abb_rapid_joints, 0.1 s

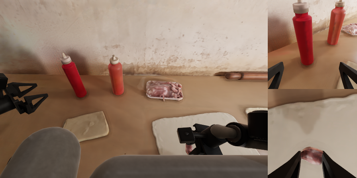R joints -44 90 -87 -145 1 30 -31, 244 -145 73, 0 35 -94, 100 1 0, 33. L joints 29 40 57 -109 38 15 -77, 431 446 184, 77 -60 -21, -62 -79 -1, 89. Torso joints 707. Base. Camera 65 61 572, 70 0 -72, 0 -100 0
T_ROB_R: MoveAbsJ [-44.0,90.1,-87.0,-145.2,1.0,29.5,-30.9], vmax, fine, tool0;
T_ROB_R: g_MoveTo 32.8;
T_ROB_L: MoveAbsJ [29.2,39.5,56.6,-109.1,37.8,14.5,-76.7], vmax, fine, tool0;
T_ROB_L: g_MoveTo 89.1;
Set_torso [706.8];
Set_base [0.0,0.0,0.0];

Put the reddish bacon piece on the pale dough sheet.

T_ROB_R: MoveAbsJ [-44.0,93.4,-91.0,-146.9,-3.2,27.8,-30.5], vmax, fine, tool0;
T_ROB_R: g_MoveTo 27.8;
T_ROB_L: g_MoveTo 88.9;
